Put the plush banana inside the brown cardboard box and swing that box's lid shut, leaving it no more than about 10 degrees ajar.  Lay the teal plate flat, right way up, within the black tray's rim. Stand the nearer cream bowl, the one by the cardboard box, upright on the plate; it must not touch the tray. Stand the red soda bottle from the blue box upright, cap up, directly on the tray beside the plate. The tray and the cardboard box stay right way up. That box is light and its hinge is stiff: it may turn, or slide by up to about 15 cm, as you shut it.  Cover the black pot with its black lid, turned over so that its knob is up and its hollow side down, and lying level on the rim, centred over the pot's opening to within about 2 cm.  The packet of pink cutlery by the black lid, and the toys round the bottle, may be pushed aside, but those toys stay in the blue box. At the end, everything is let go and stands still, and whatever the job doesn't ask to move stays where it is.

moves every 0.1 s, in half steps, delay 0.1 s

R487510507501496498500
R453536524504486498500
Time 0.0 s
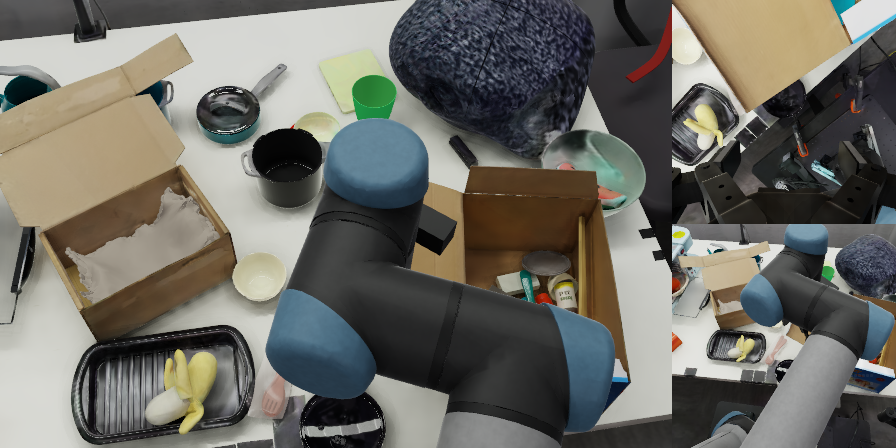C557 R505683334499600497582500443085

R402572539508472496500
R348610545511458496500
R308636538514450496500
R294640519514448496500
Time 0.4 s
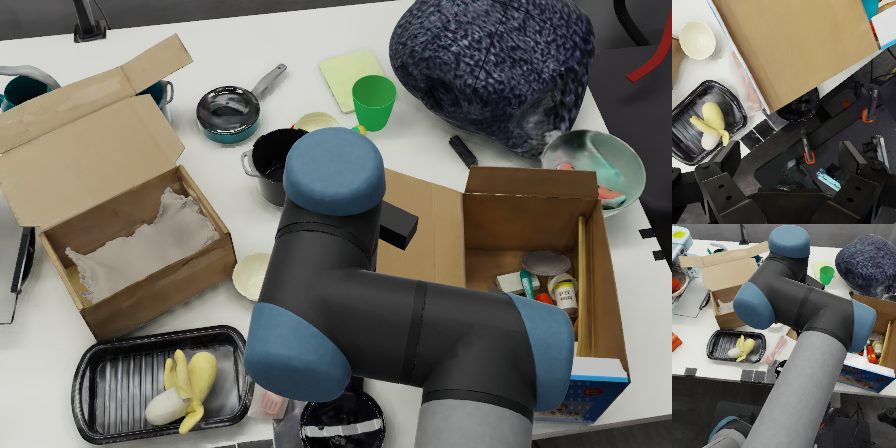C557 R493691339501600502589500454085

R320620504513456497500
R371586494507470498500
R421556490504482498500
R458534492501490498500
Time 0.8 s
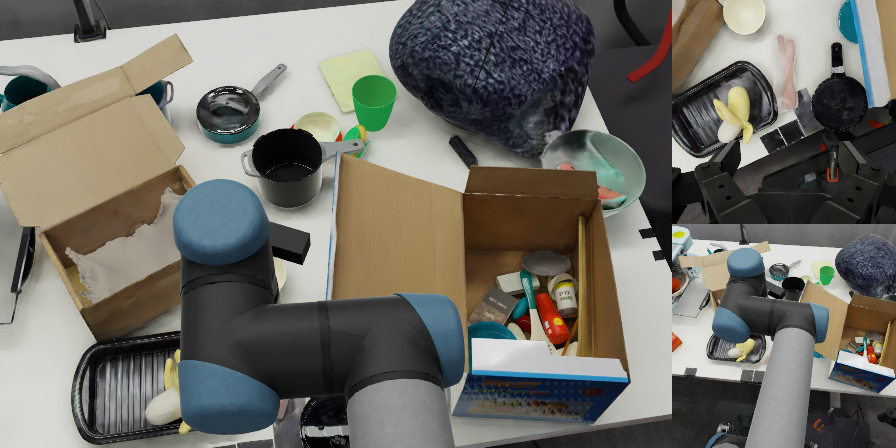C557 R473703340501600507595501470085

R481520492
R492514494
R497510495
R498508496
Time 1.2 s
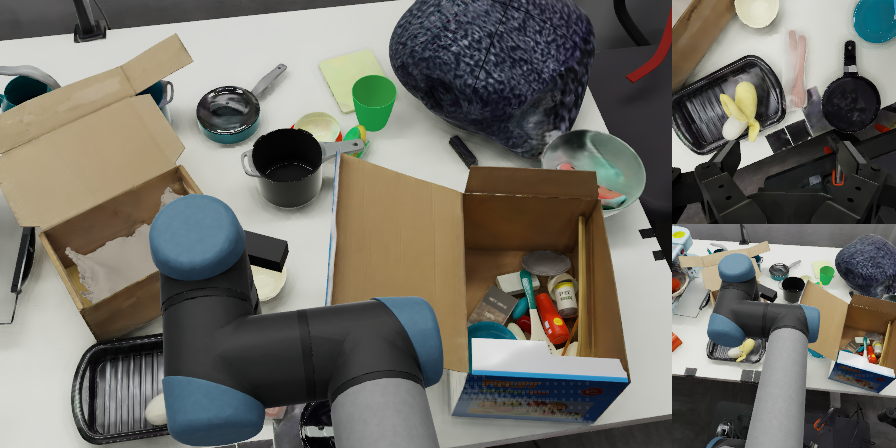C557 R470705340501600508596501472085

R500506497
hold
hold
hold
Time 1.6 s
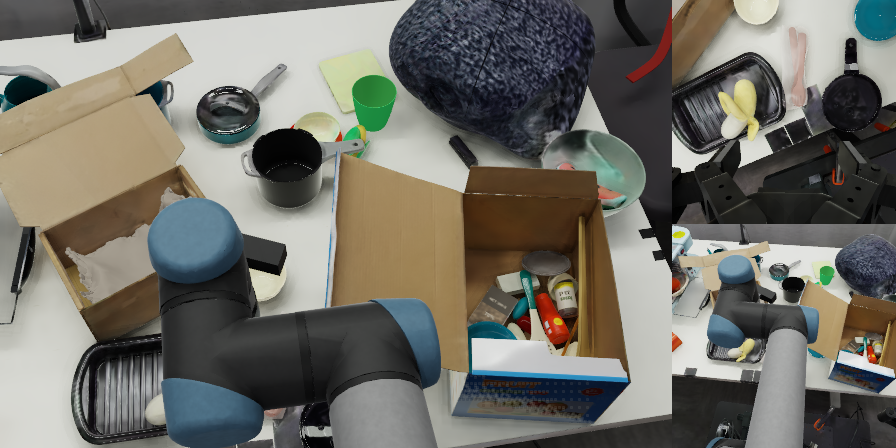C557 R470706339501600507596501472085

R492510507502498501500
R467542522502492501500
R433586536506484502500
R398628544507474503500
R375658538510470503500
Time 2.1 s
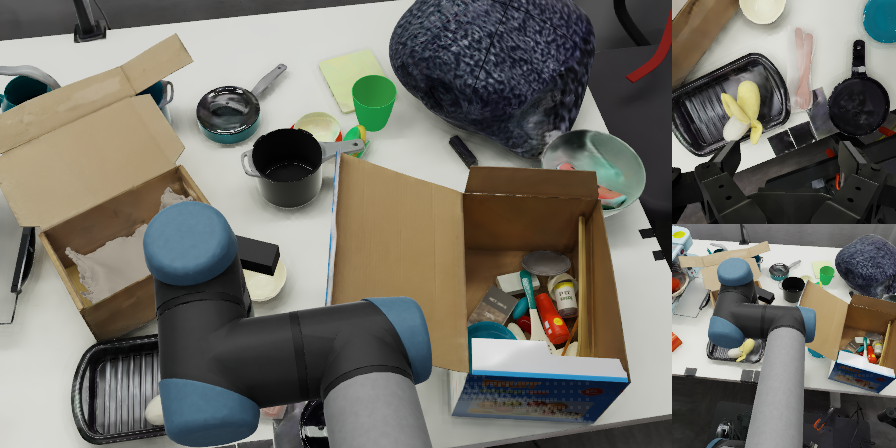C557 R465712342501600508597501476085

R369662525510468503500
R387638512507472503500
R421598503506480502500
R452558499502488501500
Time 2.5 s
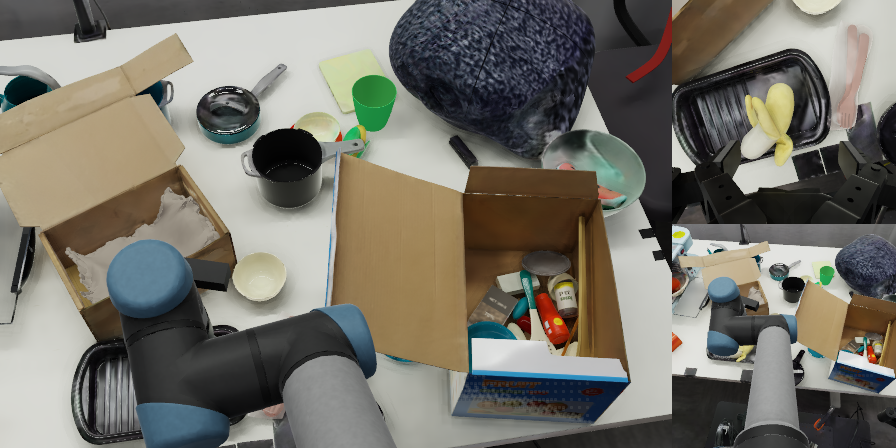C557 R451731345498599512599503488085

R474530497502494501500
R487514500
R493506499
R497502500
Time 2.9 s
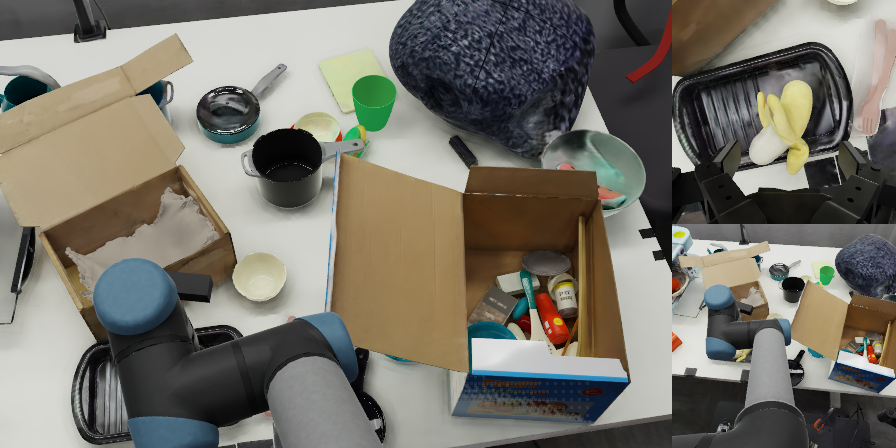C557 R448734345498599512600503491085

hold
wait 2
R497512503
R495548509500496500500
R490592515500494500500
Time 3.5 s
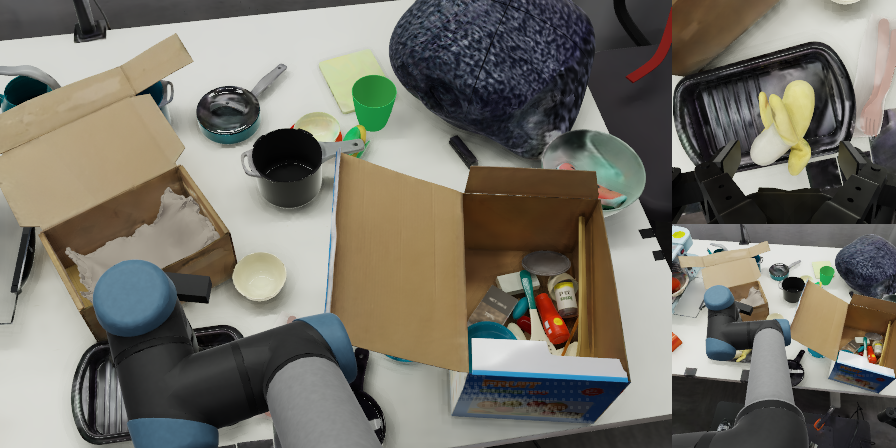C557 R448735345497599513600504491085

R489630517500490500500
R490646512500490500500
R492630507500490500500
R496594502500494500500
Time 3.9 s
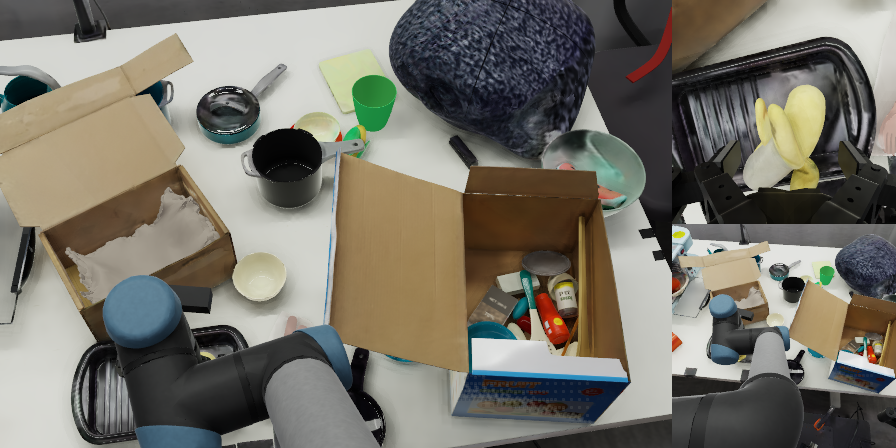C557 R446750347497599513600504494085

R497558500
R498532499
R500516500
R500506500
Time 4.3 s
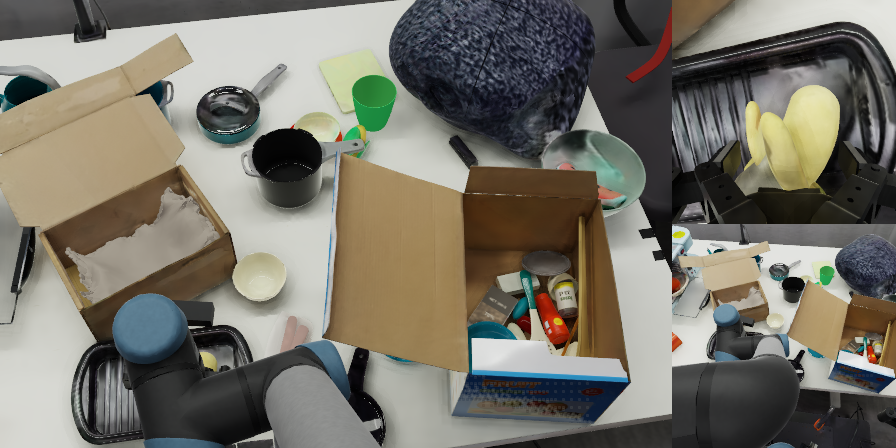C557 R446757347497599512600504496085

hold
hold
hold
hold
R500500500500500500460
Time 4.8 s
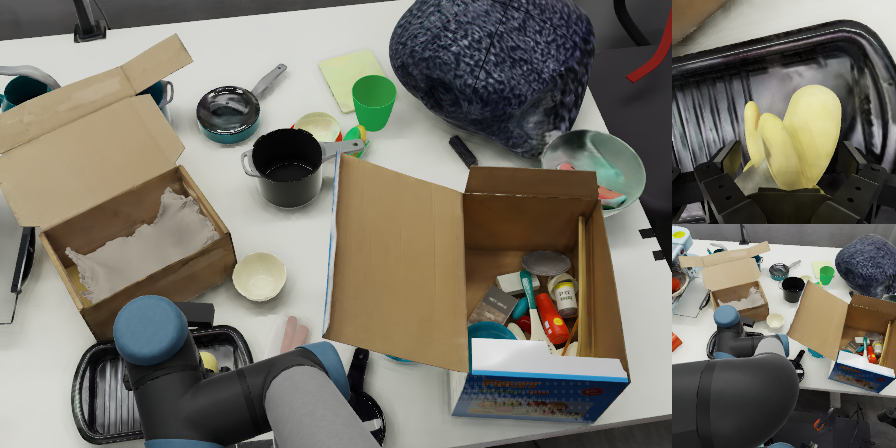C557 R446758347497599512600504496085

R500500500500500500460
R500500500500500500460
hold
R500500500500500500460
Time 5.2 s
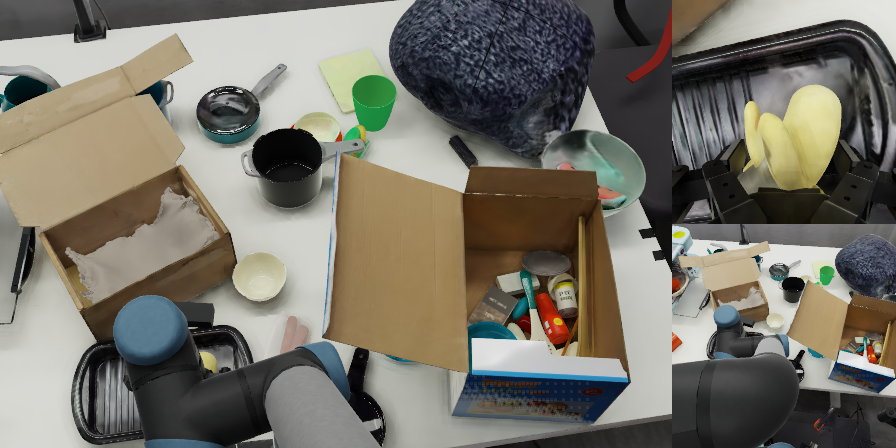C557 R446758347497599512600504496064

R500500500500500500460
R500500500500500500460
R500500500500500500460
R500500500500500500460
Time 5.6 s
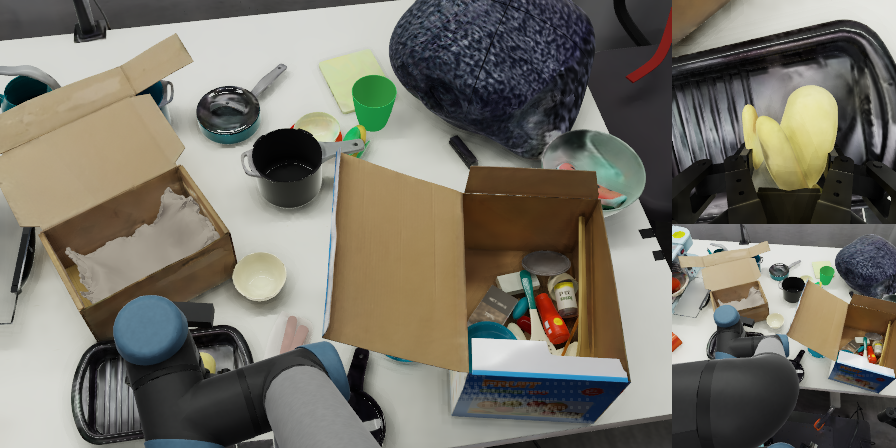C557 R446758347497599512600504496051

hold
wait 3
R496462505
R495424509
R492388514
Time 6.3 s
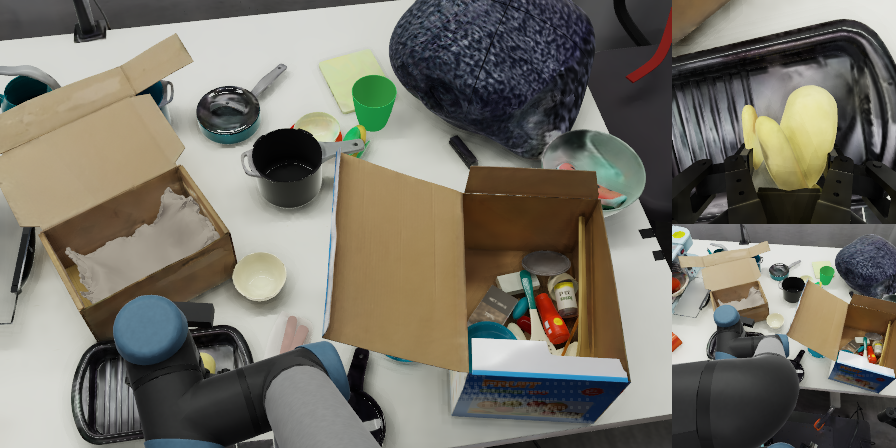C557 R446756347497599512600504496051

R488362518
R486348520
R485342521
R487338523
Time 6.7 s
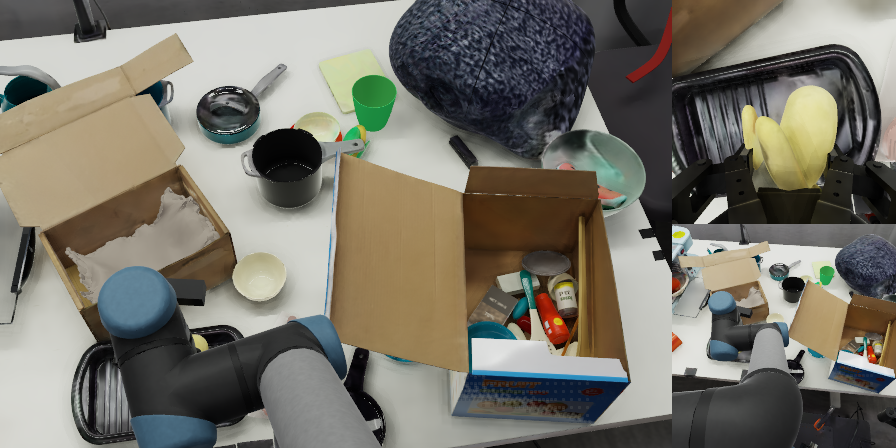C557 R445741349497599512600504496051

R487336523
R489372517
R493410512
R497444507
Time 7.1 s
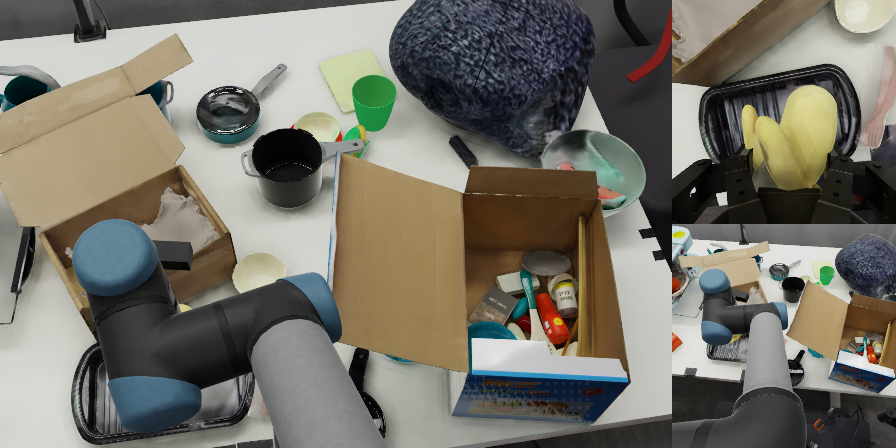C557 R443724351497599512600504496051

R499468504
R499482504
R500488503
R500490503
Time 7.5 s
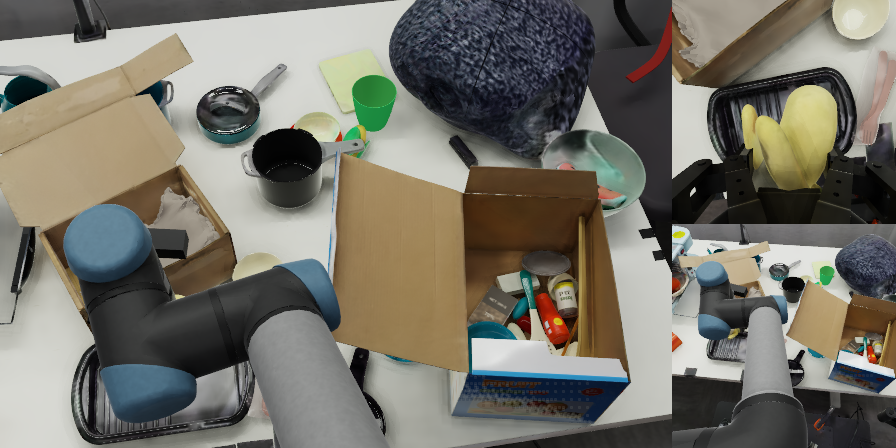C557 R443721352497599512600504496050

R499494502
hold
hold
hold
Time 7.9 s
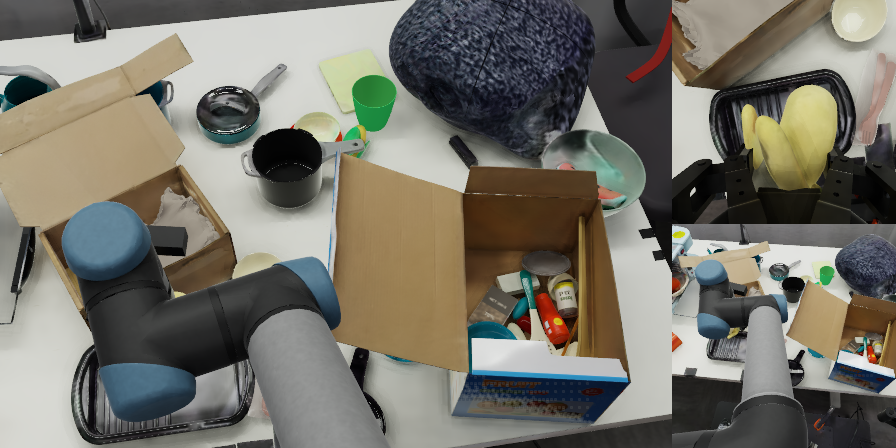C557 R443720352497599512600504496050

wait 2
R499502502498498499490
R499502504498494499490
R497500510498486499490
R493498518497478497490
R490498525498470496490
R486496533498460496490
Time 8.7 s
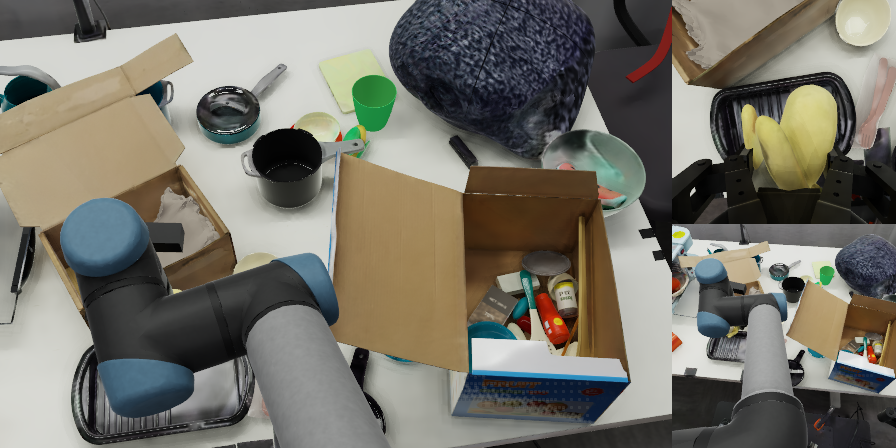C557 R442719353497599512600503502050

R483496540495452496490
R481494546495444496490
R476494552495438496490
R475494557495432496490
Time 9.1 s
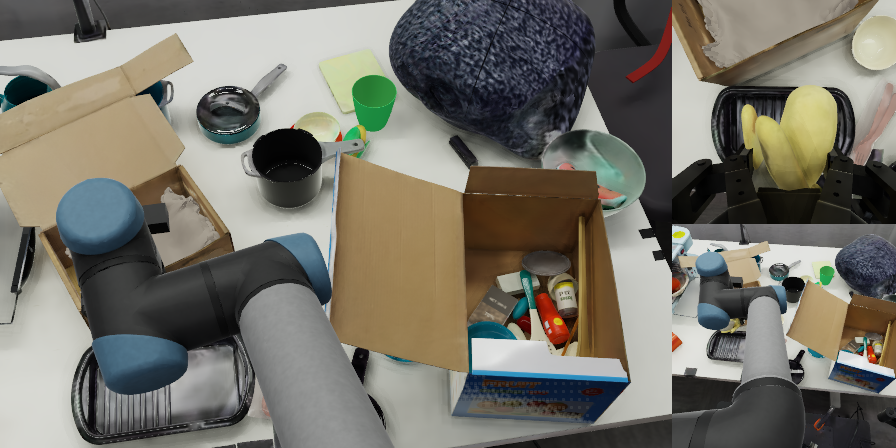C557 R440719358496599510597502523050

R473496563495426496490
R473496565495420496490
R472498570494416498490
R472500573494414498490
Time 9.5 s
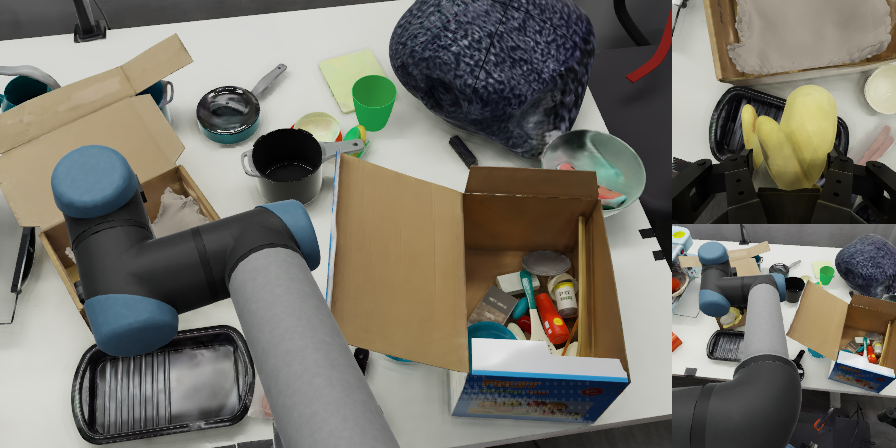C557 R436718365495600507586501552050

R471500574496412499490
R471502574494410501490
R471504574496410502490
R472506573496410502490
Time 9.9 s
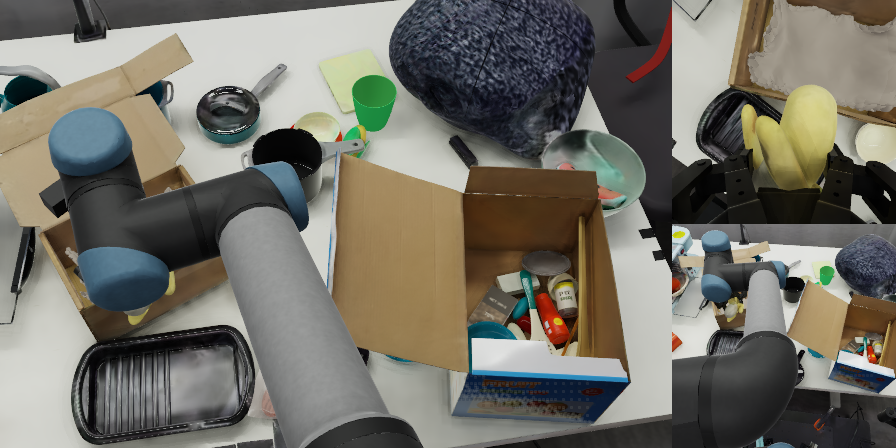C557 R433717374494600503561501579050

R475508572496410502490
R475510570497412503490
R476512568496414505490
R477514566496418505490
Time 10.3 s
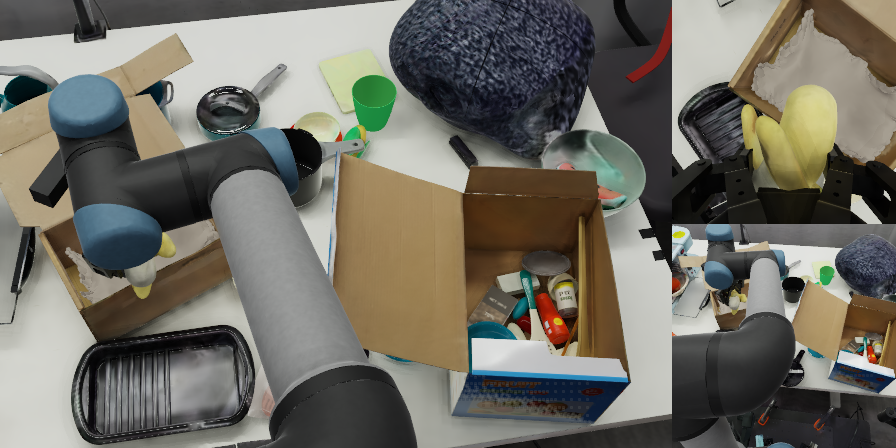C557 R429718383492600499528503596050

R478514562498422506490
R482514557498428506490
R484514551498434506490
R486514546498442506490
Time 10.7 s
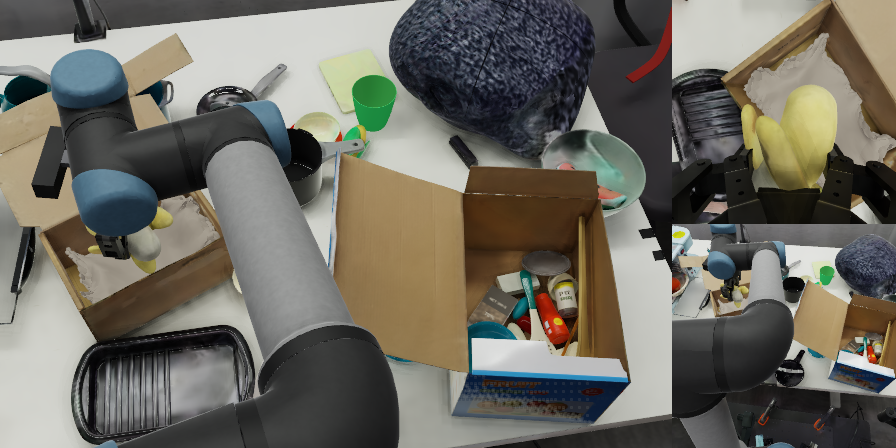C557 R427719390491599496496504600050

R489514540499448504490
R491512534499456504490
R493512528499466504490
R495510519500476503490
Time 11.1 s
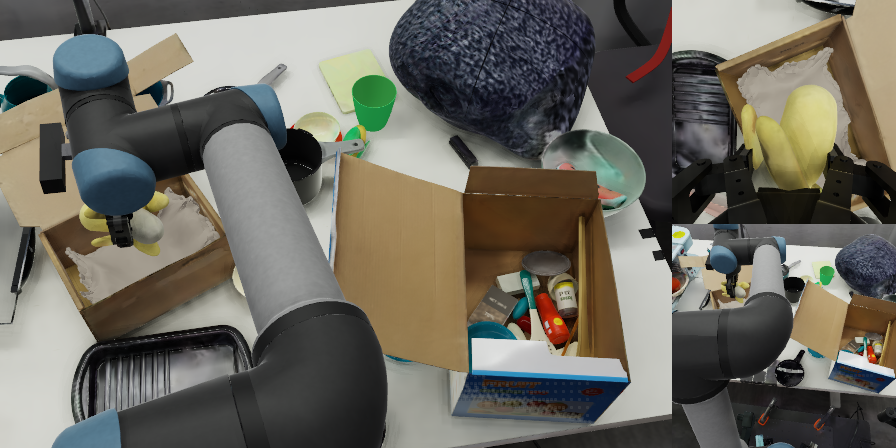C557 R425720394490599494475503597050

R497508513499484502490
R499506507499492502490
R501506506
R500504503
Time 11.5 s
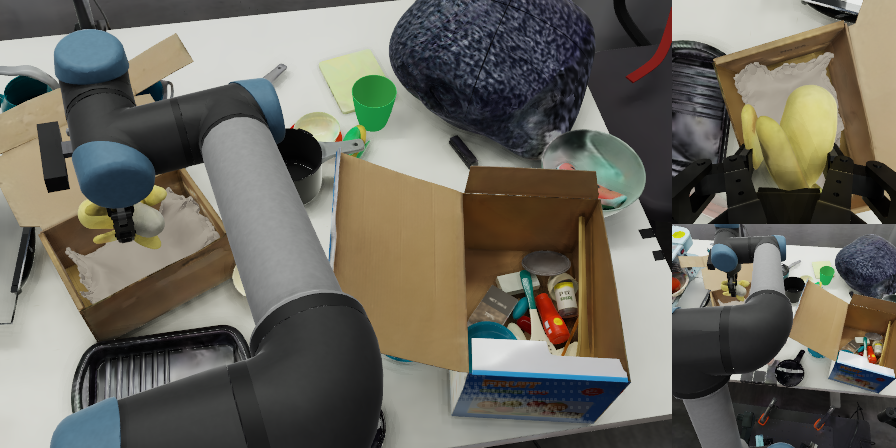C557 R424720396490599493469503595050

R502504501
R502504501
R502504501
hold
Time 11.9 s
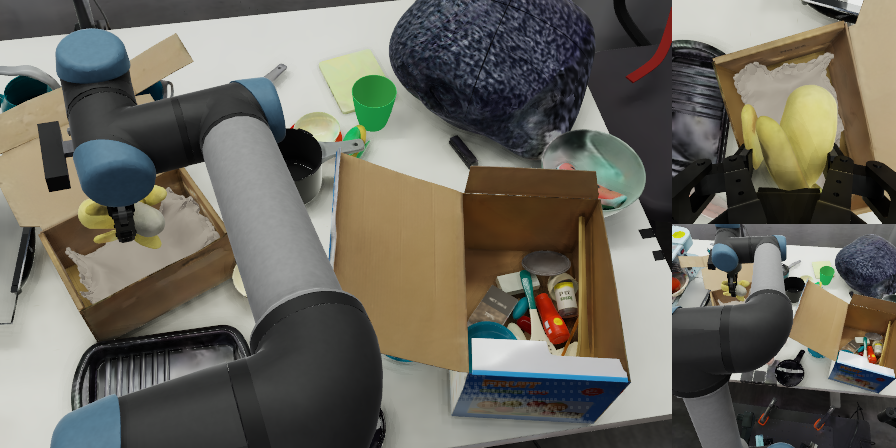C557 R424721396489599493469503595050

hold
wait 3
R499532504
R497604513500506500490
R497676516500512500490
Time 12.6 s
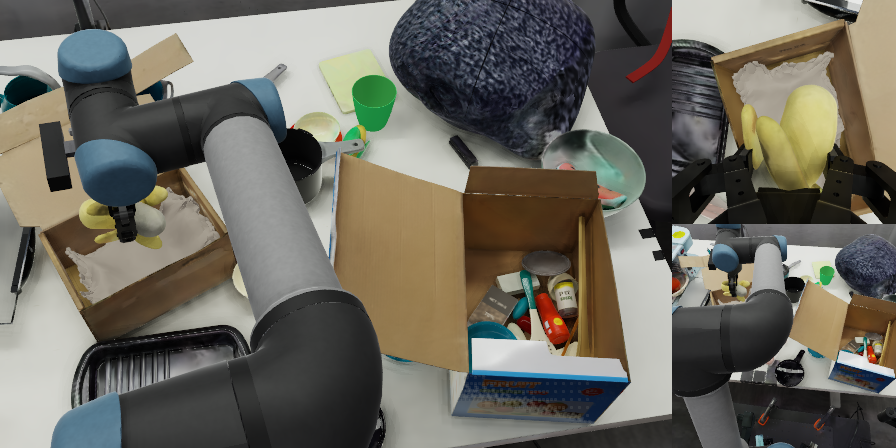C557 R424723397489599493469503595050

R497694513500514500490
R499658507500510500490
R500608500500508500490
R501562498
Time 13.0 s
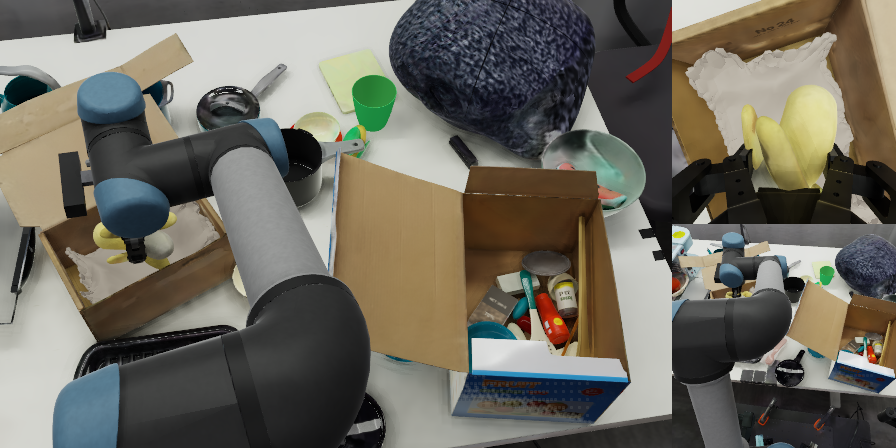C557 R424743399489599494473503596050

R501532496
R501516496
R501510496
R501506496
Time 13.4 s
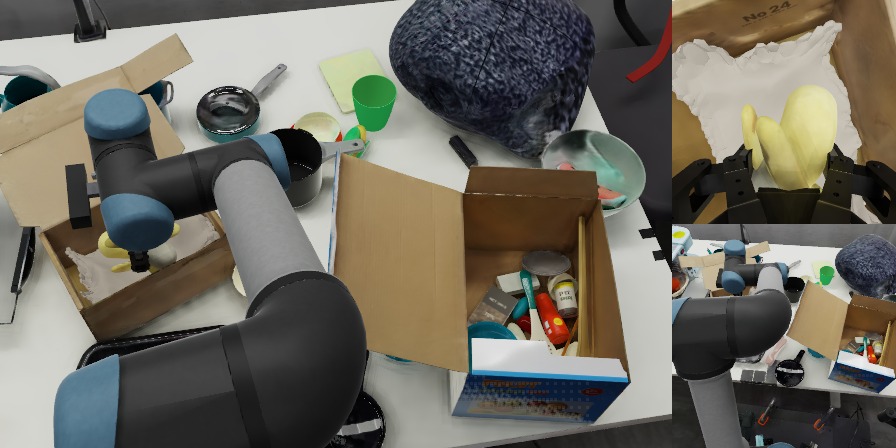C557 R424747398489599494475503597050

R501504498
hold
hold
hold
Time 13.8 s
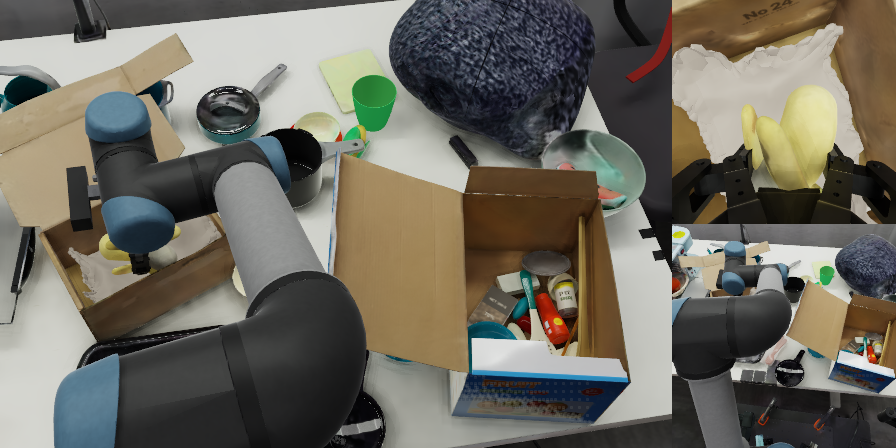C557 R424747398489599494475503597050

R500498500500500500518
R500498500500500500518
R500498500500500500518
R500498500500500500518
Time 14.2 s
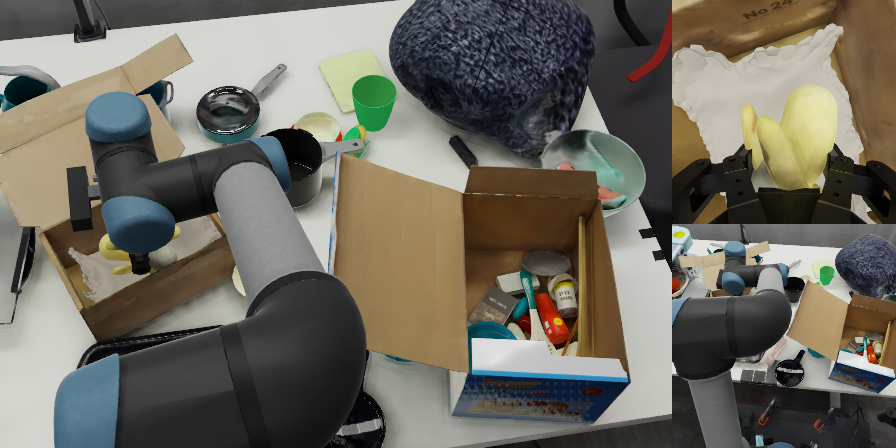C557 R424747398489599494475503597050

R500498500500500500518
R500498500500500500506
hold
hold
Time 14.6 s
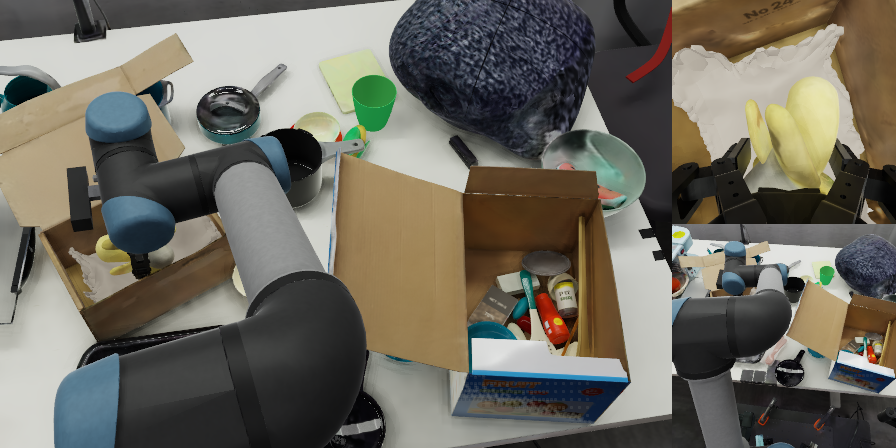C557 R424747398489599493475504597068

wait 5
R499460502
R499422502
R499388502
R499364502
R500340500500500500470
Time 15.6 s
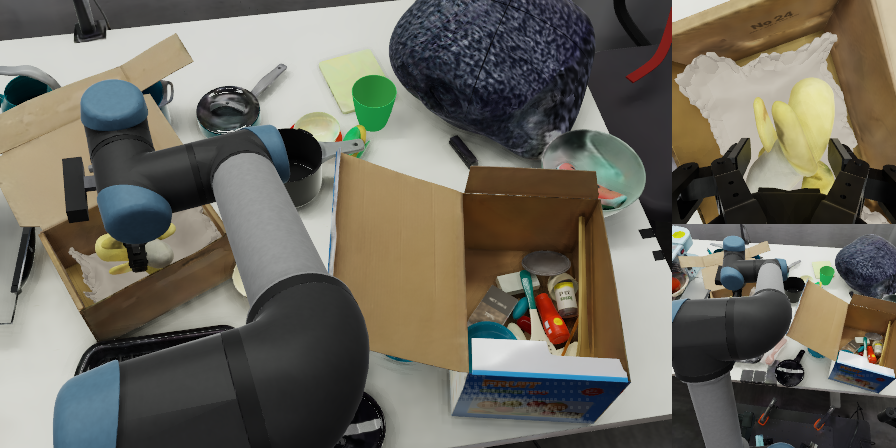C557 R424739398489599493475504597068

R500324500500500500470
R500358500500498500470
R501398498
R500440497500500500478
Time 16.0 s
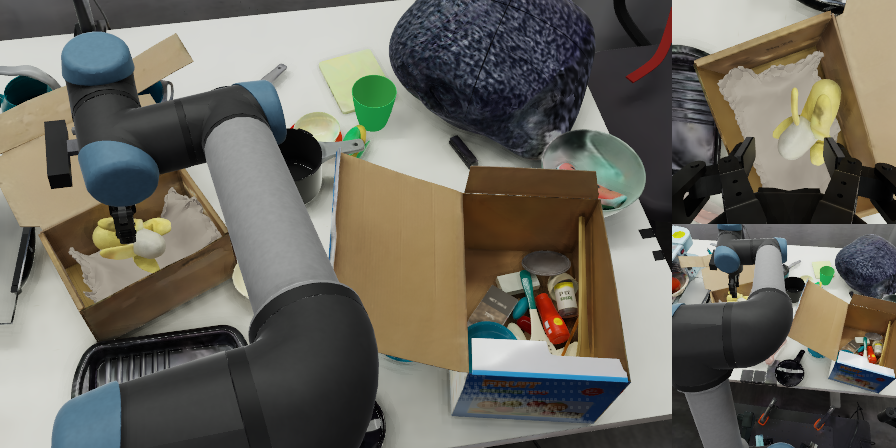C557 R424720398489599493475504597046

R500468497500500500492
R500484500
R500490500
R500494500
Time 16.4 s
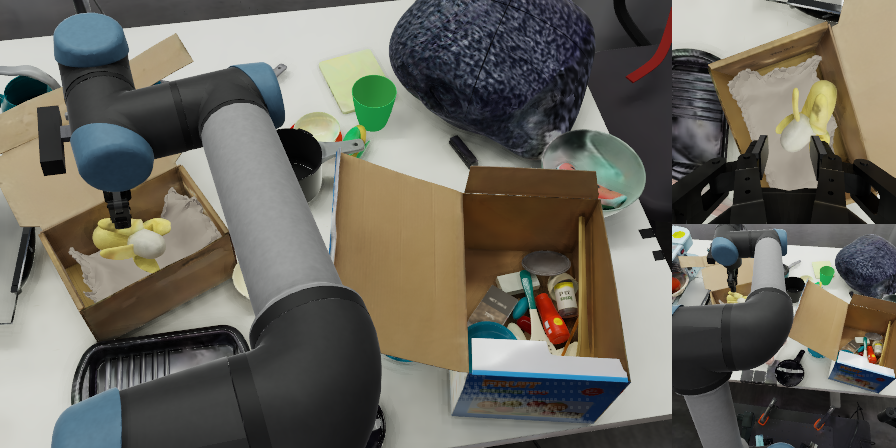C557 R424717398489599493475504597038

hold
hold
hold
hold
